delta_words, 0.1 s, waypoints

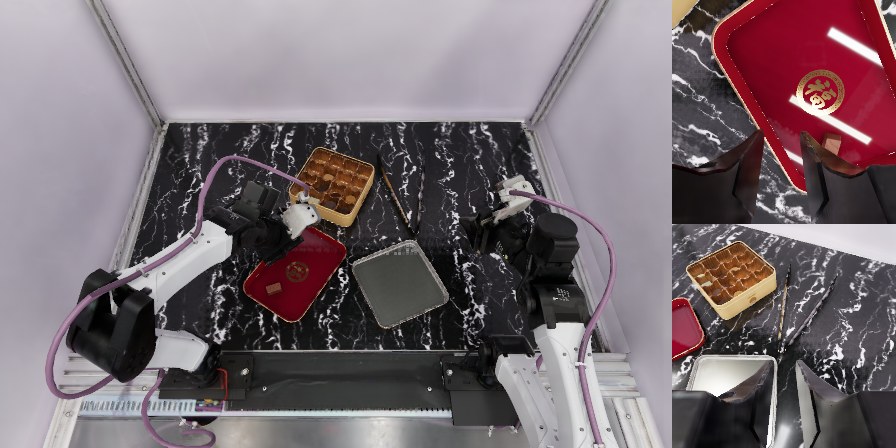R 263 691 432, -41 25 88, 91 0 42, 22. L -132 845 447, 39 85 35, 49 13 -86, 32. Camera 938, 0 86 52, 100 0 0

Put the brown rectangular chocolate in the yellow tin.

R right 0 tipaway 0 open 1 L left 11 down 24 near 45 tipnear 1 cw 7 tipleft 1 close 1
